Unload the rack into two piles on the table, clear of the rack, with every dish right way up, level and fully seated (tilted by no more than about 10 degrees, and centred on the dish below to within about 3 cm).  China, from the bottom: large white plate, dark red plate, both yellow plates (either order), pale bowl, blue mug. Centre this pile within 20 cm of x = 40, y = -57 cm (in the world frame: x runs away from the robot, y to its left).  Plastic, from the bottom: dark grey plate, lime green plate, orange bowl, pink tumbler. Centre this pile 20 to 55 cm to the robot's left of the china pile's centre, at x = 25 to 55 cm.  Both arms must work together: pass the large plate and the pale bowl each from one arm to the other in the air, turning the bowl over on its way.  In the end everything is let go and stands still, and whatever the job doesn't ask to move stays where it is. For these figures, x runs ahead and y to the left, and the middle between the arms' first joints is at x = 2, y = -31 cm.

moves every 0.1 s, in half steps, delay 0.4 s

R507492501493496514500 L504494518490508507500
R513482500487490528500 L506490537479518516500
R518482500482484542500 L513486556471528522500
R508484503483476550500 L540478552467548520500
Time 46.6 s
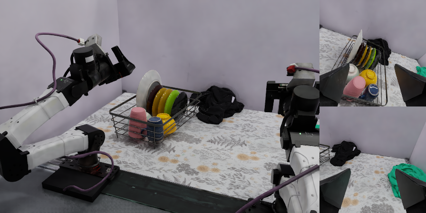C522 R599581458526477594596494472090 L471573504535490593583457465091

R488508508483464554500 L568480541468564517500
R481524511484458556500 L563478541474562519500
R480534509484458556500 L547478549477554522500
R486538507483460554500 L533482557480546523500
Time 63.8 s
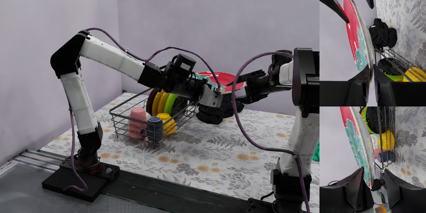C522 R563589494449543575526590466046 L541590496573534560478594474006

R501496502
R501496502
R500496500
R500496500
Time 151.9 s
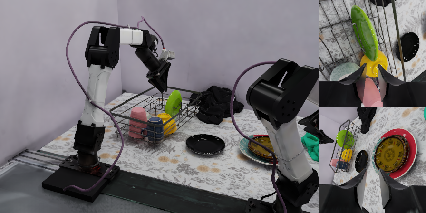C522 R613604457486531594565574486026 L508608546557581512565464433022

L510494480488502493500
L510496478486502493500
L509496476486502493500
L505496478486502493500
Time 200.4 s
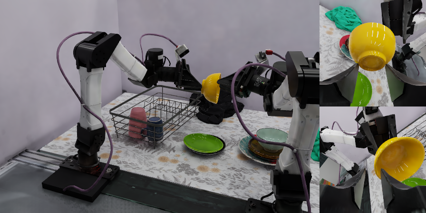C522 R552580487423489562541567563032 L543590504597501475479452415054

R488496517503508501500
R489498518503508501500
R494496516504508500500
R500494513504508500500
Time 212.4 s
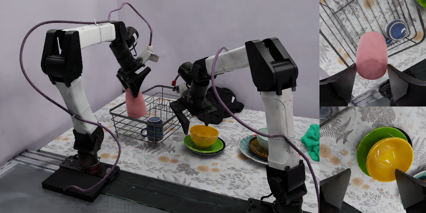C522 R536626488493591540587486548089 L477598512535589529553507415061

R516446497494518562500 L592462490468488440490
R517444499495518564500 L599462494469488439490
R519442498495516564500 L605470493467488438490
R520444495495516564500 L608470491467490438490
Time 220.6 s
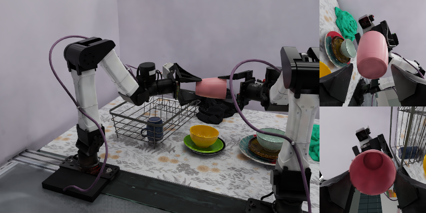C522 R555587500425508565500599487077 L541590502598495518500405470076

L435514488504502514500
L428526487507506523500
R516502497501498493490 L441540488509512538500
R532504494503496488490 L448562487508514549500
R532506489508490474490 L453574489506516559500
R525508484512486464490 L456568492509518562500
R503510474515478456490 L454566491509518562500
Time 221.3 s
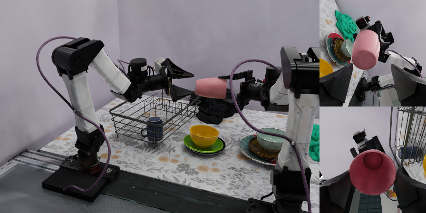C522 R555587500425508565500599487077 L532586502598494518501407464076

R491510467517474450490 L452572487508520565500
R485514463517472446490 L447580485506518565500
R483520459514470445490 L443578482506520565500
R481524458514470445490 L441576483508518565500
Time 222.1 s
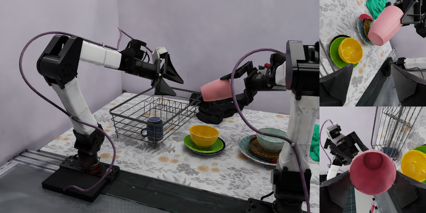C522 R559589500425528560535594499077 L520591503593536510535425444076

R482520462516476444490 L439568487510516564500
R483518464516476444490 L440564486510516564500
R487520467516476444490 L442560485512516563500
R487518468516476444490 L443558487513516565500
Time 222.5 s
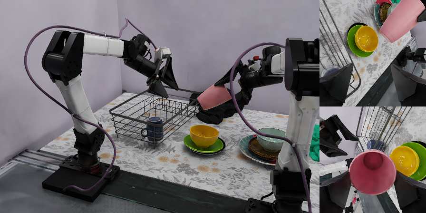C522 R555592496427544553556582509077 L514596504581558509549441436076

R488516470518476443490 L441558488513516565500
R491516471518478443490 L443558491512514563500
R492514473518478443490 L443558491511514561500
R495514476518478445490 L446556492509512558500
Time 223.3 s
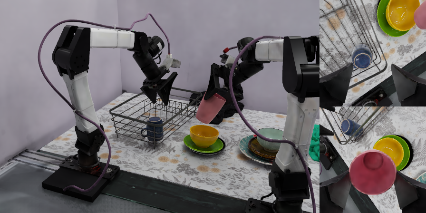C522 R549599490446570546584541534077 L504606505545588514559483421076

R512500492511490473490 L472544487493502519500
R510502493511492475490 L477540484492502517500
R506504493510490478490 L482534484493502514500
R501506493510490478490 L484530485493502512500
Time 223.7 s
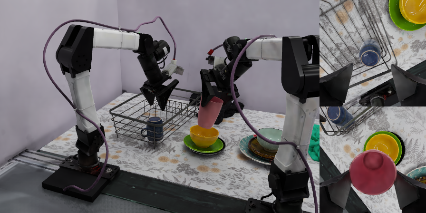C522 R547602487459578547587519545077 L501610506533592519558496418076

R500510491509490481490 L484530485492502511500
R503508492506492484490 L484530485492502511500
R506506493504494489490 L484526485492502511500
R507506492504496494490 L489516490494502507500
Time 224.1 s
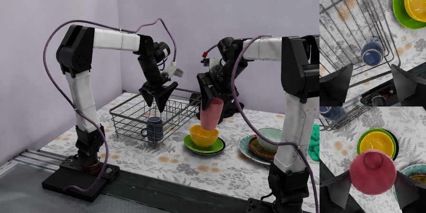C522 R548604487467581548587507548077 L500611506530593520558499418076

R505506491 L492506493
R503506492 L493502494
R503504492 L495502494
R501502493 L496500495
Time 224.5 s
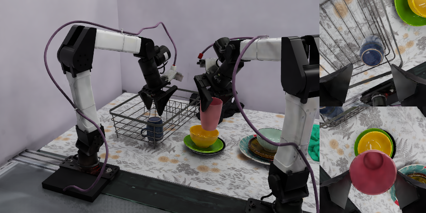C522 R548604487471582550586500551077 L498614505527595518558498418076

R498498496 L496500495
hold
R497498504
R499500503
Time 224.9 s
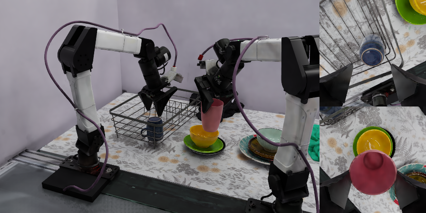C522 R549605486472582549586499551077 L498615505527595517557499418076

hold
hold
hold
hold
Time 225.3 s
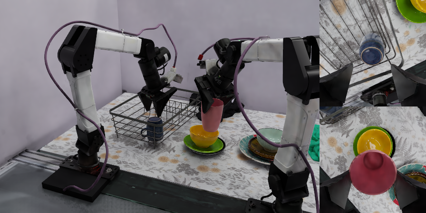C522 R549605486471582550585498552077 L497615504526595516557498418076

R489514523497500499490 L503522501
R476528544 L502542499504500498500
R476528544 L503540501
R475540547 L511538508508500494500
R481538540 L517528518511500490500
R481532540 L518530520511498490500
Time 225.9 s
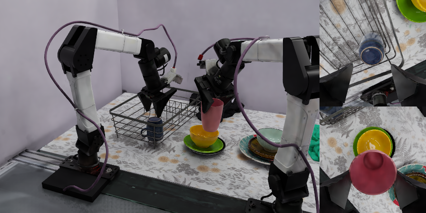C522 R548605487471582550585498552077 L497617504525596515557498418076

R486540531 L517518518510498493500
R491544519 L518504520510498493500
R494544511 L517496517510498493500
R496542506 L513496514506498495500
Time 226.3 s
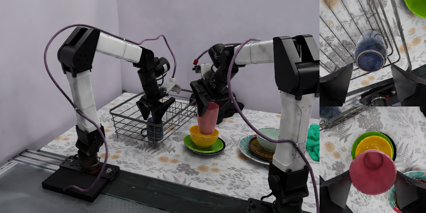C522 R545611492471582549585498553077 L495625502523596514557498418076

R496540506 L511498510506498495500
R496540506495502498490 L511496510505498496500
R496540506495502498490 L509498509505498496500
R496540506495502498490 L505498506
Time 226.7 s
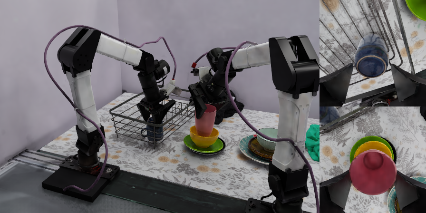C522 R544614494470581550585498553077 L496626503524596516557499418076

R497536504495502498490 L504498505
R499530503493502499490
R499524503493502499490
R499522503493502499490
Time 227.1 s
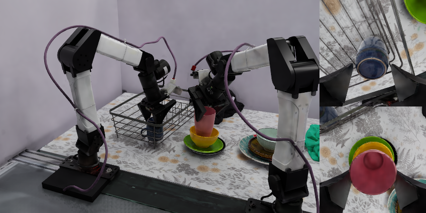C522 R544617494470581551584498553077 L497626504525595517556500417076

R499522503495502498490
R499520503495502498490
R499518503
R498510501
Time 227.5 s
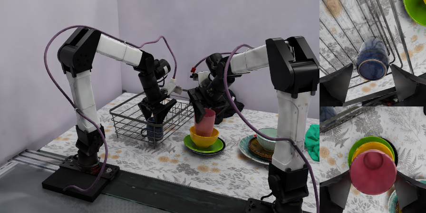C522 R544618494470581550584498553077 L497626504526595519557500418076

hold
R498496501
R498496501
R498496501
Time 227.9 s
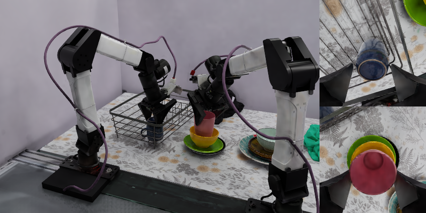C522 R544621494471583548585498553077 L497626504526595519557500418076

R498496501
R498496501
R501496502
R501496502
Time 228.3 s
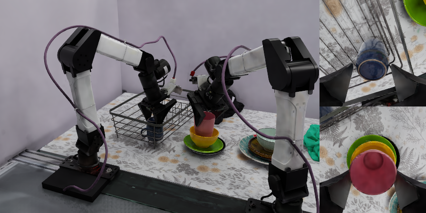C522 R544622494471583548585498553077 L497626504526595519557500418076

R501496502
R501496502
R501496502500500500514 L499500498500500500460
R501496502500500500514 L499500498500500500460
R506468495502502504513 L499500498500500500460
R513442485501502506500 L500498500500500500460
R521428479496506515500 L499466498499500498460
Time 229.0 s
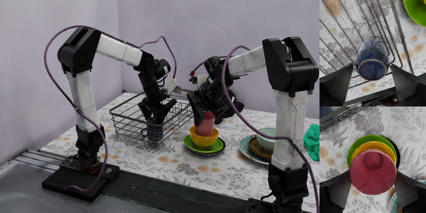C522 R544622494471583548585499553077 L498626504526595518557500418071

R524422471494508525500 L497434499501500497460
R530434470491512537500 L494406496507500490490
R527456468485512544500 L496384497513500481490
R513476467485506538500 L496408495511500482490
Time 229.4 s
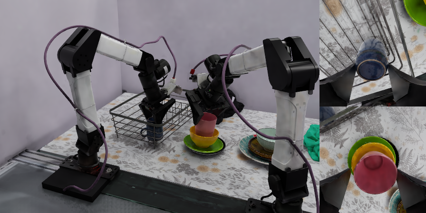C522 R544619495471582549585499553090 L497626504526595518557500418063

R510488464480504542500 L497414493509500476490
R511490462480504547500 L499420494506498471490
R517484466482508555500 L509418496500496462490
R526476470483512559500 L519412498499494454490
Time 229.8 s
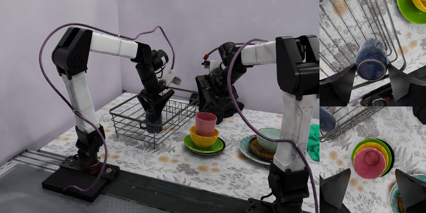C522 R549607495463576553588511546090 L496615503530593522557501418063

R519468474487510561500 L538422500490492450490
R513464476489508562500 L553434500483492449490
R513466476490506564500 L567440502476492445490
R515464475490506564500 L579438507475492441490
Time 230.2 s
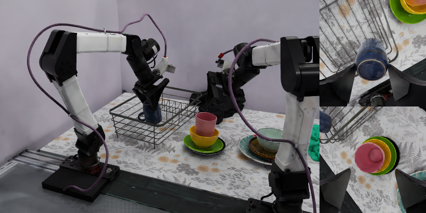C522 R553606493452572551587531538090 L494606501540588526559497419063

R516464477491506566500 L587436512476490439490
R514460478491506566500 L592438512476490439490
R512460479493506565500 L594444513473492438490
R513458481493506565500 L594450511471492438490
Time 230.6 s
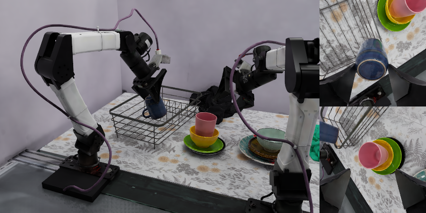C522 R559602492440560553579555527090 L498601499554582520562478424063

R514456482495506564500 L594454511471492438490
R515454484495508564500 L594452513473490438490
R513454485496508562500 L597448514475492437490
R511454486497508561500 L597444514477492436490
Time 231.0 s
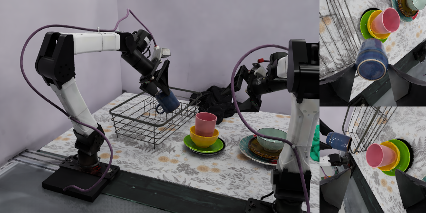C522 R564599492431545557563576517090 L508596499570570516559455433063

R507452488498506558500 L598442512477494436490
R507454490498508558500 L595440511478494435490
R502462495498506552500 L589440511479492432490
R497474499495506546500 L583440512480492434490
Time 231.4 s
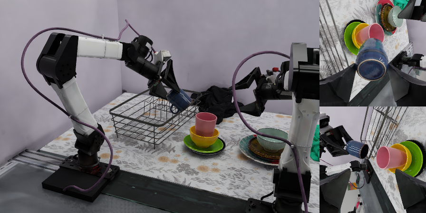C522 R567595492426527562540592507090 L518596500582556513554433448063

R496480497496504533500 L562438511490496445490
R491484500498502523500 L554432512493496448490
R487492501498502514500 L546432514499494450490
R483504506496502511500 L543442511498494453490
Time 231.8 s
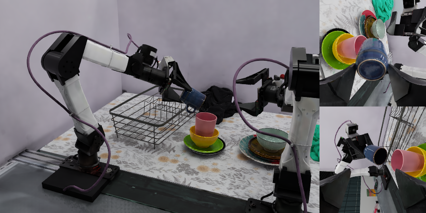C522 R568590492426508566515599504090 L529597500591539513541416464063

R485514505493504508500 L536452510499494461490
R493518503492504506500 L529452511501494464490
R499520503492504506500 L526450512503492463490
R501522502493504503500 L525454511502492462490
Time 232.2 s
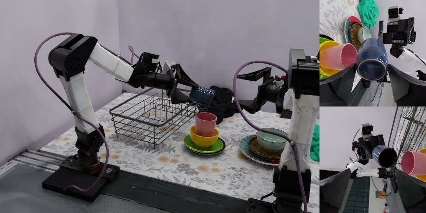C522 R567585493425500567505600506090 L537595500596524513527407474063

R500522500493504503500 L527462510500492462490
R500524500492504502500 L522460510500494467490
R500522500492502502500 L515452508506496471490
R500514500 L509446509510496473490
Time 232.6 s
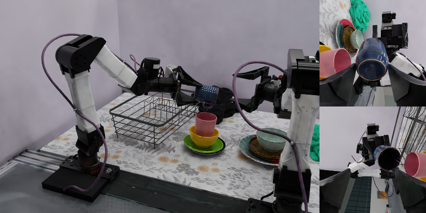C522 R566584493425498567503600506090 L540595501598515515518404480063

R500508500 L505450506512496479490
R500506500 L504460505512498483490
R500504500 L504468505511498486490
L502472504509498487490
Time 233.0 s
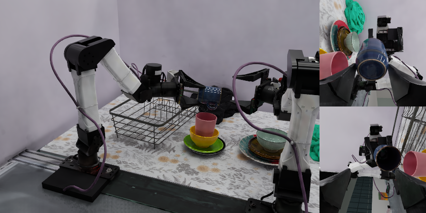C522 R566586493426499568502600504090 L543596501598508517511402486063

L502476504508500489490
L501480502507500492490
L500486500505500496490
L500492500
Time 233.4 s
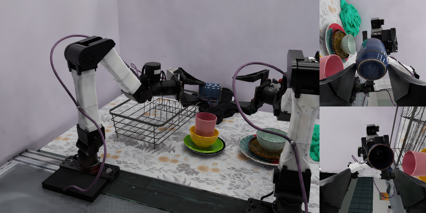C522 R566587493427499568501600502090 L544593501598504518507401484063

hold
hold
hold
R481502507511500499500
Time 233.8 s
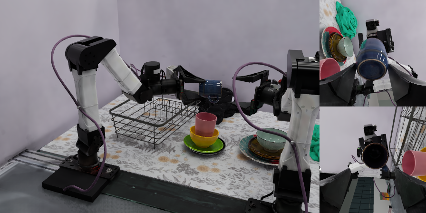C522 R566587493427500568501600501090 L544591502598500518503402481063

R465506514520500500500
R450506521520500500500
R453498522518502500500
R464484521516504501500
R483478517515506500500
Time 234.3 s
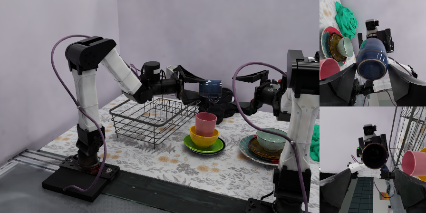C522 R565588494426500568502600502090 L544591502598499518503402481063

R489482518513506500500
R490480520511506499500
R487480519511506499500
R485478520511504499500
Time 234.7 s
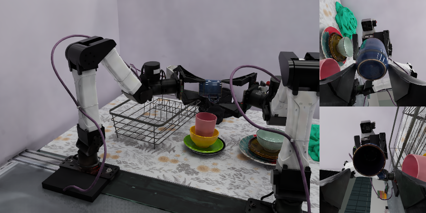C522 R557590495424497565501600506090 L544591502598499518503402481063

R488480521509504500500
R490482520509504500500 L501496502
R488484521506504499500 L500496500
R492484517506504499500 L500494500
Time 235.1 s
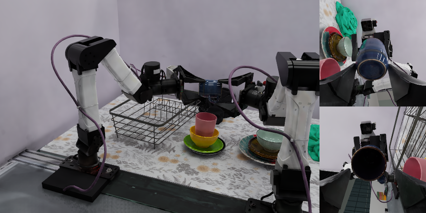C522 R553590497425496566501600507090 L544591502598500518503402482063

R499484516506504499500 L500494500
R504486514506504499500 L500494500
R503486512504504500500 L501496502
R503486512
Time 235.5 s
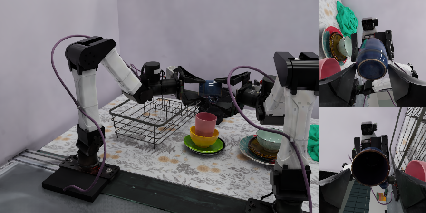C522 R551590498425495566501600509090 L544591502598500518504402482063

R503486512
R502486508
R503492505
hold
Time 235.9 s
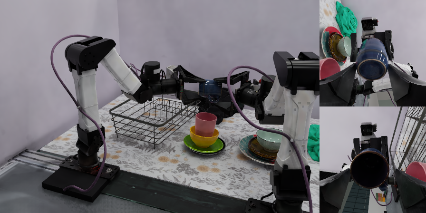C522 R551590499426495567502600509090 L544591502598500518503402482063

hold
hold
R500500500500500500460
R500500500500500500460
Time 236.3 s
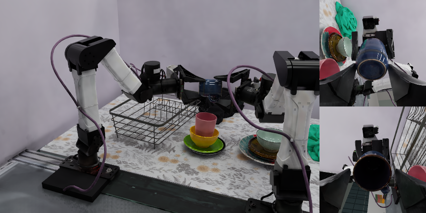C522 R551588500427494568502599511090 L544590502598500518503402481063

R500500500500500500460
R500498500500500500460
R500498500500500500460
R500498500500500500460
hold
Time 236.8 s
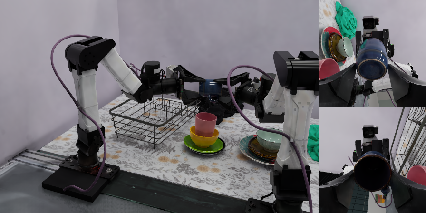C522 R551588500427494568502599511064 L544590502598500518503402481063

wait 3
L500500500500500500521
L500500500500500500521
L500500500500500500519
R499494498 L499506498
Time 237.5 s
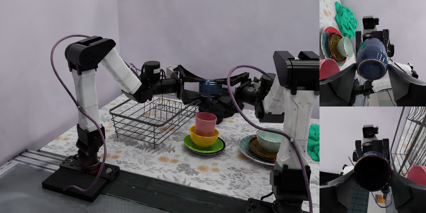C522 R551588500427494568502599511064 L544590502598500518503402481063

R501492497 L499512498
R501492497 L499512498
R499492498 L499512498
R499492498 L472514493500500504500
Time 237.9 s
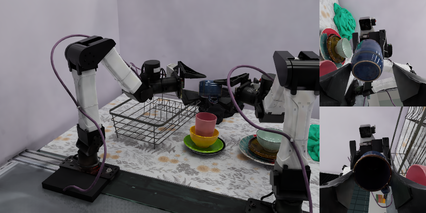C522 R551589500427495568502600509064 L544589502598498518502402480083

R499492498 L444514489
R501492497 L422514488508500512500
R499492498 L413508492517500518500
R523496493504500494490 L419508496527502529500
R549498486502500486490 L423520496529504539500
R562504477498498472490 L425534500529504548500
R571504471495500460490 L427534505529506553500
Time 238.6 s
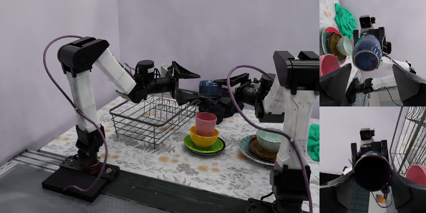C522 R551589500427495568502600509064 L537587501598498520502402478083

R560506463491496451490 L428524507532506554500
R550518455486494447490 L427522505533506553500
R550536450479494446490 L427526503532506554500
R552554445473494446490 L426530502530506554500
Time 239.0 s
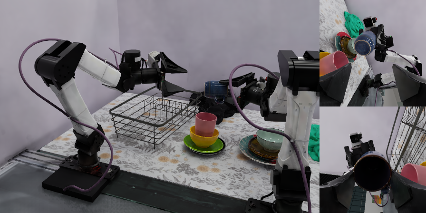C522 R558589500429499570509599510064 L525583503597504523513409461083

R551560439468494446490 L428532503529506553500
R547556431469494448490 L428532501531508552500
R548552427471494447490 L431534499530508550500
R548546423473496446490 L433532498532508549500
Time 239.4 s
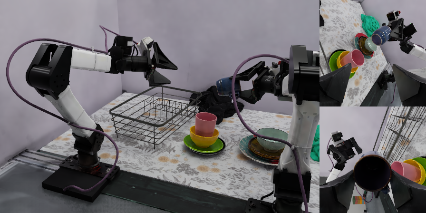C522 R568585497433516573535593512064 L514579507594518527531424443083

R548542423475496446490 L437534497533506547500
R548540423475496447490 L440538499534504548500
R548538423475496447490 L454536497523502536500
R549534426478498448490 L470528497512502525500
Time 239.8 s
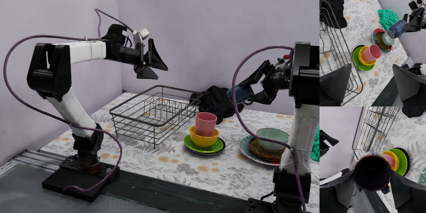C522 R577590493442539572560580505064 L505578510589532533546444431083

R547534430478498448490 L480524496503502516500
R545530431480498448490 L486520498498500510500
R545530435482498447490 L488514499496500506500
R545530439482500447490 L490512498495500504500
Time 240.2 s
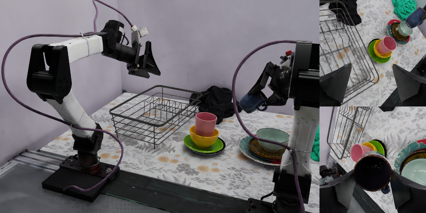C522 R586595486457558569580560499064 L498580511583541538552466422083

R528524452485498463490 L494510496495500504500
R524530456484500466490 L498506496
R515536457482498471490
R515540456482498471490
